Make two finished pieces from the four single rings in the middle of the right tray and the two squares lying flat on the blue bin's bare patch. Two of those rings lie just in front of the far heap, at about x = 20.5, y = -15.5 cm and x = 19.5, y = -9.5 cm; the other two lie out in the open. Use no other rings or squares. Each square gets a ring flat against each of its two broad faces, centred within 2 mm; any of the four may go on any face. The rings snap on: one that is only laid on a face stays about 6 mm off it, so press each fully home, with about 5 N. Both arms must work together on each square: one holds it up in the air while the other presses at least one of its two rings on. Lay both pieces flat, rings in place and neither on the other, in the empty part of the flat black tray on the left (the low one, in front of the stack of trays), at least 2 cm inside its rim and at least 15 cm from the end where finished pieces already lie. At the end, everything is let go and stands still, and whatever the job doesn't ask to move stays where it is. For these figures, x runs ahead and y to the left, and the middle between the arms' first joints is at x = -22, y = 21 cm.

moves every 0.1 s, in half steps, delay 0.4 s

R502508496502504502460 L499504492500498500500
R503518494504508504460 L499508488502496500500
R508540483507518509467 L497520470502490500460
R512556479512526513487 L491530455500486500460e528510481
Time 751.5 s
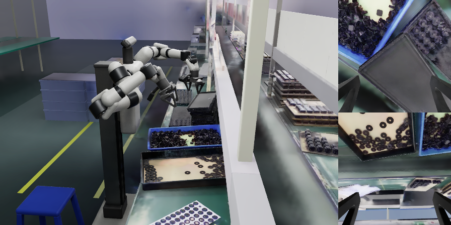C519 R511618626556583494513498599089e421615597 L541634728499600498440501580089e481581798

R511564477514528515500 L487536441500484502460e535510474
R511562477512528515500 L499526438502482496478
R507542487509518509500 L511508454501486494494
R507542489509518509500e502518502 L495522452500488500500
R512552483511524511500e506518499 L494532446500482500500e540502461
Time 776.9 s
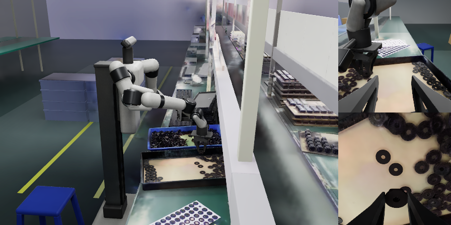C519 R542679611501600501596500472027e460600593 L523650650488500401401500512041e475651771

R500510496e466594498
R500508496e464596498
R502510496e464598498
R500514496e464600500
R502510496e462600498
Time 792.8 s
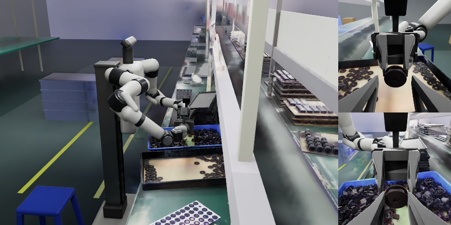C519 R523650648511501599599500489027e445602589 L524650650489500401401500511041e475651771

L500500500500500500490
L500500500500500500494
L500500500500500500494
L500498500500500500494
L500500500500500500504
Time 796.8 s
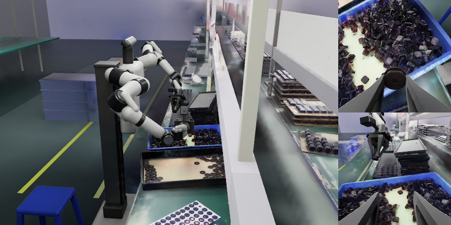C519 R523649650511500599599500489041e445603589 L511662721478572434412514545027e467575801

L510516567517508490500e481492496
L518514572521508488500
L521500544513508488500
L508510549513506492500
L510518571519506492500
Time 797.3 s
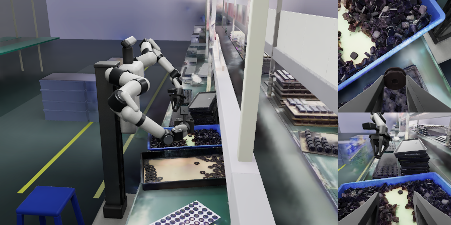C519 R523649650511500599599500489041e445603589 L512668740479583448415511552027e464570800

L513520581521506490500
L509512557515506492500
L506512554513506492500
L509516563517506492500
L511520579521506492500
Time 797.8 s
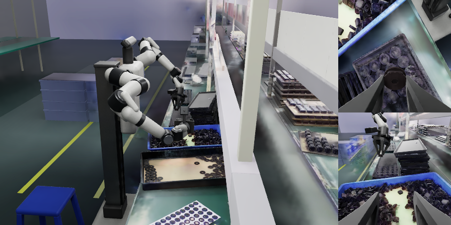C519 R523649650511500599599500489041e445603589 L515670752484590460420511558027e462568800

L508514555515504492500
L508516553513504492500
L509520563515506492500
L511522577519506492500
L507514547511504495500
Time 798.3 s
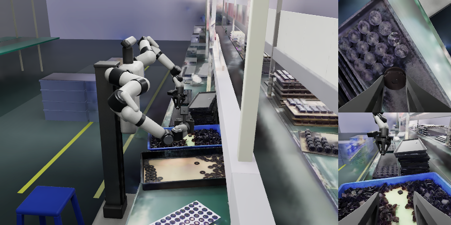C519 R523649650511500599599500489041e445603589 L517673767489596474424508564027e461567799

L511518543509504495500
L518528556513506492500
L516530557513504494500
L517534544509506495500
L524536550511506493500
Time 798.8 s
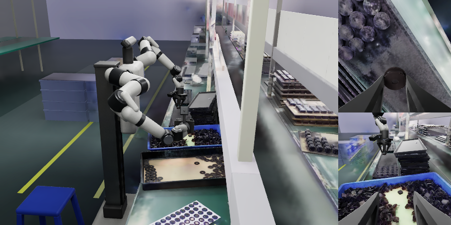C519 R523649650511500599599500489041e445603589 L520677781494599487427505568027e462567800

L517530542509504495500
L506536517
L507544507502502498500
L502542504
L500532498
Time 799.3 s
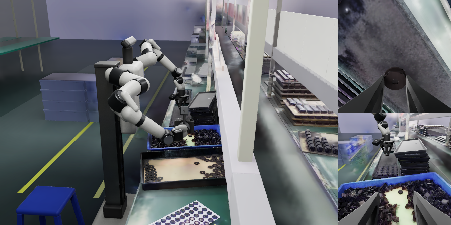C519 R523649650511500599599500489041e445603589 L524684795499600498430500572027e465572801

L504520500
L504516502
L504510500500500498514
L502506500500500498514
L502502502500500500510
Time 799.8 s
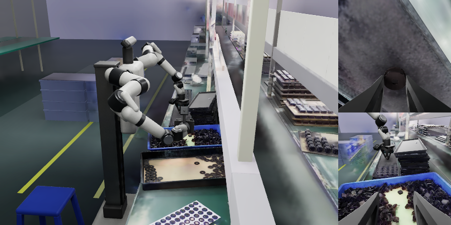C519 R523649650511500599599500489041e445603589 L524692797499600500431500572027e467577802

L500500502
L502476502
L502458502
L502452502
L502460502
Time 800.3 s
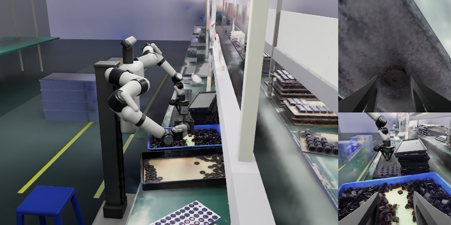C519 R523649650511500599599500489041e445603589 L525693797500600500431500572040e468578802

L500468498
L500474498
L500480500
L498484498
L500484496
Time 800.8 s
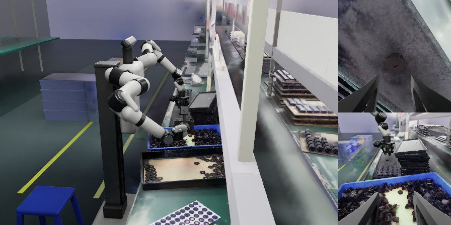C519 R523649650511500599599500489041e445603589 L526685798501600500431501572040e466573801

L500484498
L498486498
L498486498
L500490498
L500494498
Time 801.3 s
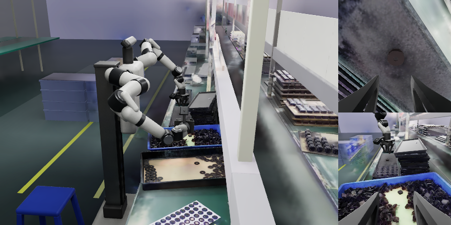C519 R523649650511500599599500489041e445603589 L526681798501600500431500572040e464570800

L500496498
L500498498
hold
hold
hold
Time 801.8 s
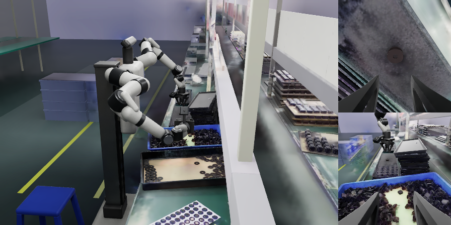C519 R523649650511500599599500489041e445603589 L525680798500600500431500572040e464569800

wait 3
R505508493494500501500 L494496487
R509514487486498502500 L489494475
R517524476476498501500 L483492454
R523526471470498499500 L478488444
R521520475476500499500 L482488450
R520522478478500500500 L485490453502500498491
R521528473474500501500 L482490448502500498491
R523522473476500501500 L481492442
R523520473474498499500 L490492445502504500500
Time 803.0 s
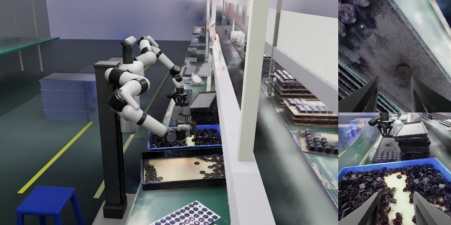C519 R526654645508517598600499492041e445602589 L521678786499600499432501573040e461566799

R523526471472498499500 L491494443504504500500
R521524473476498501500 L491496439500506500500
R521522473476498501500 L493500440500508498500
R523524471472498499500 L497500434502508498500
R523518473474500499500 L494500432500508500500
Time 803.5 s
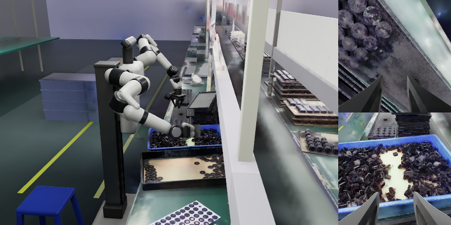C519 R530661639507539592600498494041e446604589 L517675773499600499432500573030e459563798

R520516478476500499500 L496500432500508498500
R516520478474498499500 L497500434500506498500
R514516482476498499500 L494500430498506500500
R511510489474498499500 L494502432500508500500
R505510493472496499500 L500496428500510496500
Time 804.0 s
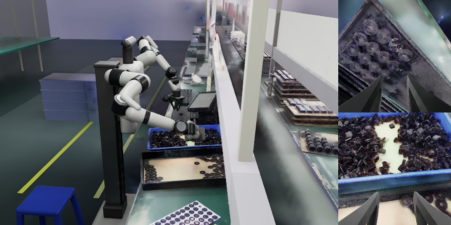C519 R535668632505559580600498496041e447607590 L515674757499600500436499577030e460567799

R505508493476496499500 L506494431497508494500
R503510492474498501500 L506494433500508496500
R501514494472498501500 L502494427500508498500
R504508496476498499500 L498496428498508498500e546524483
R505510489474498499500 L506498431500508496500e554524478
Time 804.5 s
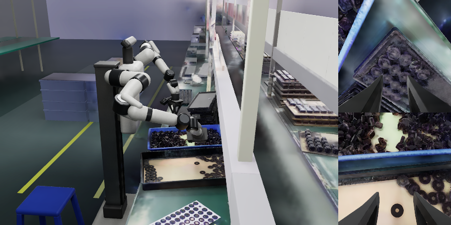C519 R537672627503577564600497499041e448607590 L511675740498600500441499580030e465575800

R505514489468498500500 L525500433501508494500
R504508496476498499500 L520500441500508496500
R502506500478496498500 L531512454500510498500
R503512492472496499500 L554522462500510498500e558524465
R502508500478498500500 L549522466500506498500e551514466
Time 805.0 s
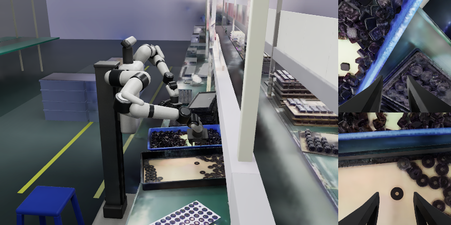C519 R537677623501592540600498501041e450605590 L511674721498600500446499584030e477583796

R504506500478498500500 L544518463498510498500
R505508493474496499500 L558520461498510498500
R504508500478496498500 L561524469500508498500
R504510500480498498500 L539530471498508502500
R504512500484498498500 L529530475498508502500
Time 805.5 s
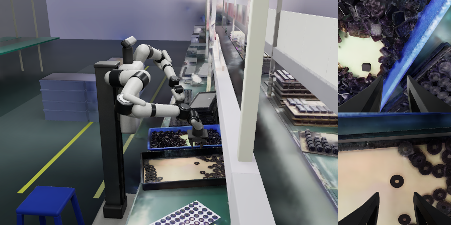C519 R537680620500598519600500504041e451608591 L520677713499600501453499588030e489590790

R504512502488498499500 L530528481
R504508502492500499500 L521518486
R504512504e510496503 L509520491
R502516502e508494503 L506522495500502500500
R506514497 L508522497
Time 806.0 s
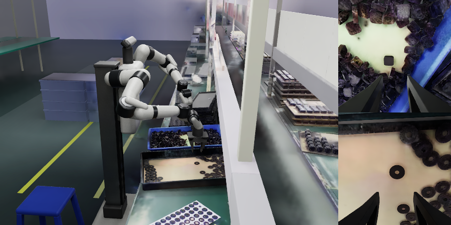C519 R537683619499600502600501506041e453611592 L533683707500600500458500591030e496596784

R509510495 L506518495
R506512499 L506516495
R504508500 L506512495
R502510502 L504512496
R502514502 L504512496
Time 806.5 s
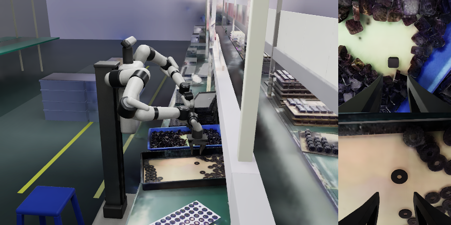C519 R537687619499600500600501506041e454612593 L534686706499600501459499591030e498599782

R500516502e506498503 L504514498
R500512502e506494501 L504512498
R504502500 L504510498
R512492497 L504506496
R508496497 L504506496
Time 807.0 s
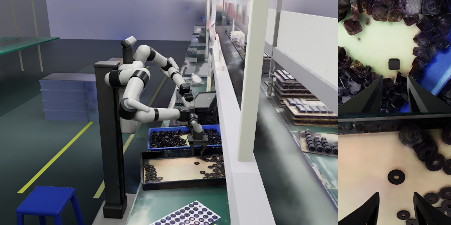C519 R537690619499600500600501506041e454613593 L534688706500600501459499591030e498600782

R506498499 L504506496
R504498500 L504506498
L502504498
hold
hold
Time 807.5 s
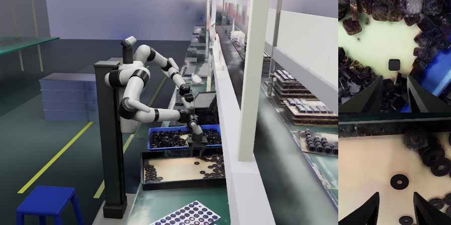C519 R537690619498600500600502506041e454613593 L534688706500600501459499591030e498600781

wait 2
R504508498 L504512504
R505516493 L507524505
R505520493 L505526506500502502500
R504516496 L502518502
R500516500 L504512500
R498516500 L502510498
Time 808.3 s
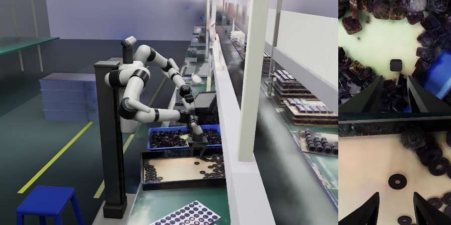C519 R538691619499600500600501506041e455613593 L535691706500600500459500591030e499602781

R496518502 L500510498
R496518502 L500510498
R496518502 L500512500
R494518503 L500512500
R494514503 L500506500
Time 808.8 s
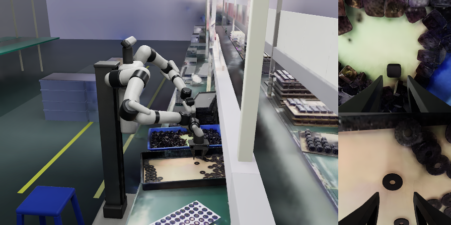C519 R540693618500600500600500506041e455615594 L535695707500600500459500591030e499604780

R494510503
R496506502
R496506500
R496506500
R496506500
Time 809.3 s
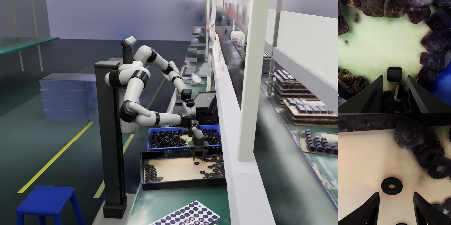C519 R540696618501600500600499506041e455617595 L536697707500600500459500591030e499605780

R496504502
hold
hold
hold
hold
R498504502 L498502498
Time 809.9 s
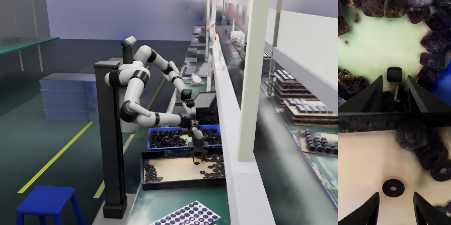C519 R539696618500600500600500506041e455617595 L536697707500600500459500591030e499605780

R496508504 L498504498
R494512505 L500506496
R496512504 L500508498
R498510500 L500508500
R500510500 L498508502
R500510498 L498508502
R500506500498500502478 L498506502500500500480
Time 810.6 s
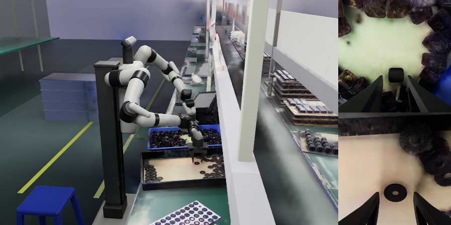C519 R538698619500600500600500506041e455618595 L536697706500600500460500592030e499606779

R500504500498500502478 L498506502502500500480
R496504500500500502488 L498504502502500500491
R494504499500500502493 L498504502500500500493
R494504499500500502493 L498502502500498500493
R496504500500500502493 L500502502502498500493
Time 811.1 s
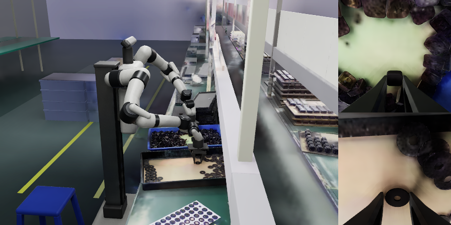C519 R539699619501600499600499506029e455619596 L536698706500600500460500592019e499606779

R496504500
R496504498
R496504498
R496504498
R496504498
R496504498
R496504498
R496504500
R496504500
R496504498
R496504500
R496504500
R496504500
R496494500 L500490500
R496486500 L500478500
R492466505508502499506 L499460492491496505490
R493448509514504496500 L498442482483492510490
R495438509521506492500 L502436478477486515490
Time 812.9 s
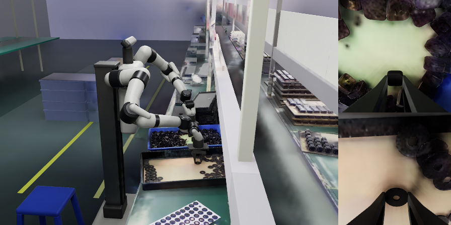C519 R539699619501600499600499507027e455619595 L536699706500600500460500592018e499606779

R491440511527508491500 L496438468474484519490
R483444514529508493500 L494442464470484519490
R478450519532506494500 L492444465470482518490
R478448517531506492500 L488450465470482519490
R481444512529508493500 L488454461470484521490
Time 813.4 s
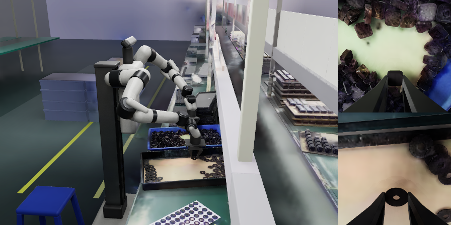C519 R534690621500599516600500501027e452608592 L534687701489599487451506587018e498603782

R481444514529508493500 L491462459470482519490
R482446516529508493500 L489468455470482519490
R485446510529508493500 L485472453470482521490
R489444509529508493500 L489470453470482521490
R493450511529506493500 L488468451468482520490
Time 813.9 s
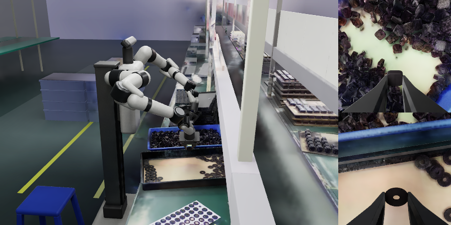C519 R526680628504588546600499493027e448589590 L533675692478589460436517575018e496603785

R501454510531502492500 L488468451468482520490
R507460507531500492500 L488468451468484522490
R507464509534498494500 L490466449468484520490
R508466515536498494500 L490466449468482520490
R506468515536498494500 L490468451470482521490
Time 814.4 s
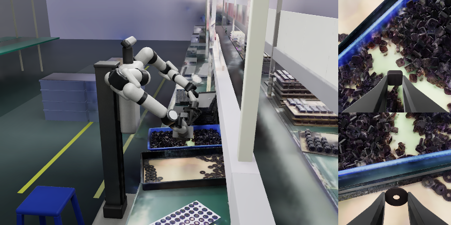C519 R521670631510573568599499487027e446579591 L530670682471573438423521560018e495608785

R504470516534498494500 L488464449468482520490
R506468513534498494500 L490462449468482520490
R508466515536498494500 L488464451468482522490
R506468513536498494500 L492464451468482520490
R504468516536498494500 L490462451468482520490
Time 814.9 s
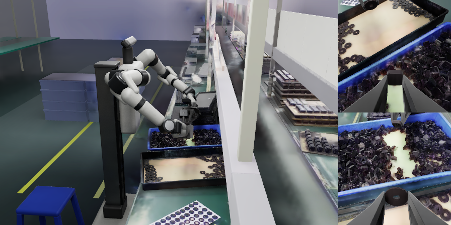C519 R521662632512549586599499487027e446584591 L528664671471550418411518542018e494616784

R506468513534498494500 L491460453468482520490
R507478509522500496500 L495470470479490512490e485538488
R507482509518500496500 L497474474483490510490e487534487
R505478511518498496500 L501474474481488510490
R505478511518498496500 L495476472479490514490
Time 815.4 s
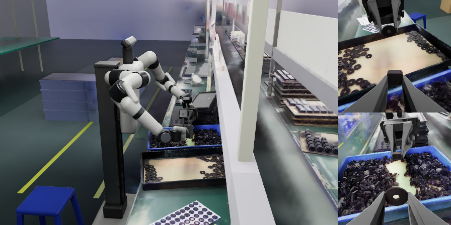C519 R521655635511520597599500488027e447592590 L525658660479523405403510524018e491626781

R505484508512500497500 L496482482487494510490
R505488511506500497500 L499484488491494505490
R506490517 L501486492492494505490
R508488519504500496500 L501488492492494505490
R508486521506500495500 L501488492492496505490
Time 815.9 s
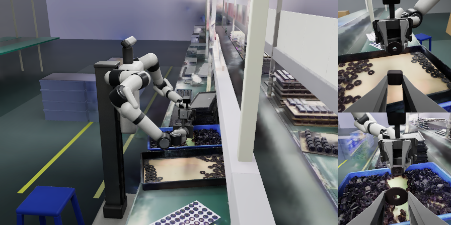C519 R521652637511504599599501489027e447598590 L524653653485507401401503515018e488634778

R508488517 L501488492492496503490
R506490517 L502488496494498503490
R506490517 L502492500
R506490517 L502492500
R507490511 L502494500
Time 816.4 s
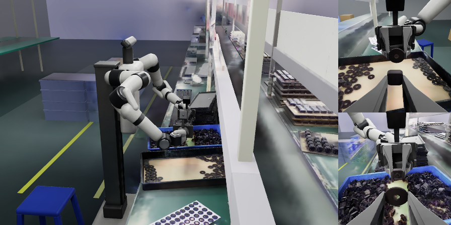C519 R521651639511501599599501489027e447599590 L524652651488503401401501512018e487636777

R507488509 L502494500
R507488507 L502494500
R507490507 L502496500
R505490508
R505492506
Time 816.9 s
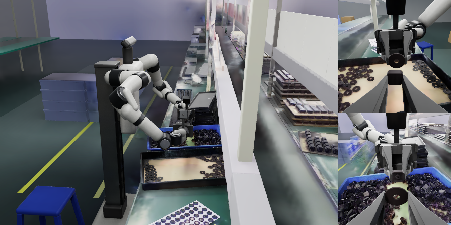C519 R522651641511501599599501489027e447599590 L524651651488501401401500512018e487637776

R502494502
R502498500
hold
R505496506
R507496509
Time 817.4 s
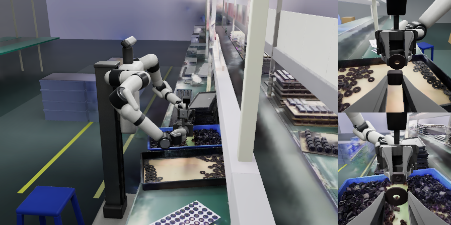C519 R522651642511500599599501489027e447599590 L524651651488501401401500512018e487637776

R507496509
R505498509
R503498512
R502498514
R501498512
R501500506
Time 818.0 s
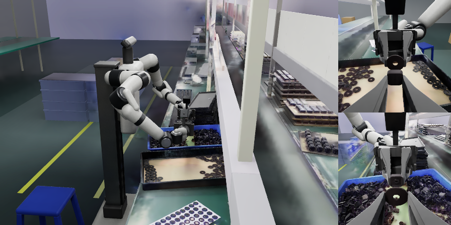C519 R523650643511500599599501489027e447600590 L524651651488501401401500512018e487637776

hold
hold
hold
R500500504
R499500510
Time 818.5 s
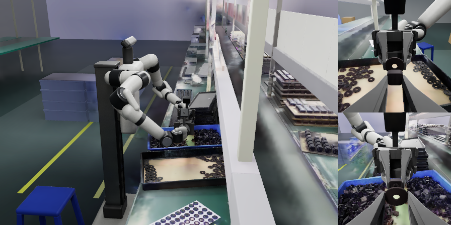C519 R523650645511500599599500489027e447600590 L524651651488501401401500512018e487637776

R499500510
R501500508
R501500506
R501498506
R499498506
R498500504
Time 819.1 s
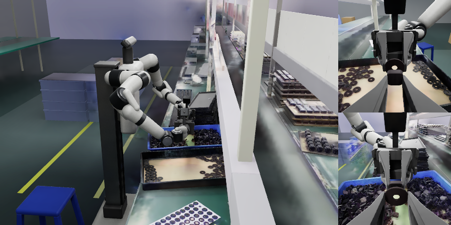C519 R523650647511501599599500489027e447600590 L524651651488501401401500512018e487637776

R499502506
R501502506
R499500510
R499498512
R502498514
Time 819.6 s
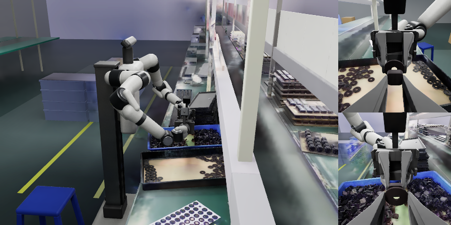C519 R524650647511501599599500489027e447600590 L524651651488501401401500512018e487637776

R502500514
R502498514
R501498508
R499498506
R499498506
